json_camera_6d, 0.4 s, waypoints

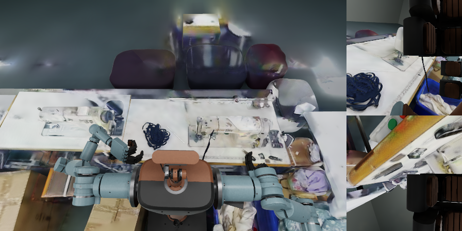R 569 343 1246, 70 -22 68, 21 97 9, 143, tips -78 -42 124, -123 -201 95, -99 -215 88, -14 -81 61, 5 -92 52. L -217 215 1101, 56 -16 82, 83 18 -53, 50, tips -74 75 108, -79 133 114, -57 146 113, -12 83 61, 8 92 53. Camera 1276, -2 -53 -85
{"right": {"position": [0.569, 0.343, 1.246], "rotation": [0.677, -0.079, -0.732, 0.213, 0.973, 0.093], "gripper": 0.143, "thumb": [-0.078, -0.042, 0.124], "index": [-0.123, -0.201, 0.095], "middle": [-0.099, -0.215, 0.088], "ring": [-0.014, -0.081, 0.061], "little": [0.005, -0.092, 0.052]}, "left": {"position": [-0.217, 0.215, 1.101], "rotation": [0.060, -0.970, -0.236, 0.829, 0.180, -0.529], "gripper": 0.050, "thumb": [-0.074, 0.075, 0.108], "index": [-0.079, 0.133, 0.114], "middle": [-0.057, 0.146, 0.113], "ring": [-0.012, 0.083, 0.061], "little": [0.008, 0.092, 0.053]}}

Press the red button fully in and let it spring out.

{"right": {"position": [0.569, 0.343, 1.244], "rotation": [0.678, -0.078, -0.731, 0.213, 0.973, 0.093], "gripper": 0.145, "thumb": [-0.078, -0.042, 0.124], "index": [-0.123, -0.201, 0.095], "middle": [-0.099, -0.215, 0.088], "ring": [-0.014, -0.082, 0.062], "little": [0.005, -0.092, 0.053]}, "left": {"position": [-0.217, 0.215, 1.101], "rotation": [0.060, -0.970, -0.236, 0.829, 0.180, -0.529], "gripper": 0.052, "thumb": [-0.074, 0.075, 0.107], "index": [-0.079, 0.133, 0.114], "middle": [-0.057, 0.146, 0.113], "ring": [-0.012, 0.082, 0.061], "little": [0.008, 0.092, 0.053]}}
